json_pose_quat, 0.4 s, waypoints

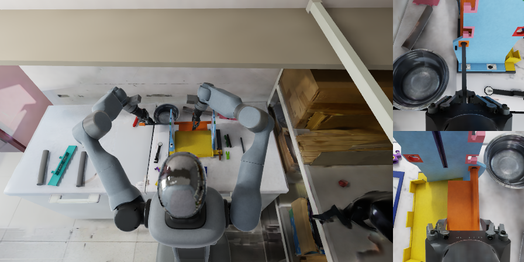R 578 -7 133, -2 26 -97, 100 3 -1, 69. L 595 245 127, 3 -49 -87, -100 -3 -2, 10. Camera -174 -43 1177, 56 1 -83, 1 -100 -1
{"right": {"position": [0.578, -0.007, 0.133], "rotation": [0.097, -0.689, -0.712, -0.089], "gripper": 0.069}, "left": {"position": [0.595, 0.245, 0.127], "rotation": [0.168, 0.693, -0.676, 0.187], "gripper": 0.010}}

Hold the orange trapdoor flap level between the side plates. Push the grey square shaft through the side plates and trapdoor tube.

{"right": {"position": [0.578, -0.008, 0.133], "rotation": [0.098, -0.689, -0.712, -0.090], "gripper": 0.028}, "left": {"position": [0.595, 0.206, 0.128], "rotation": [0.170, 0.690, -0.677, 0.189], "gripper": 0.000}}
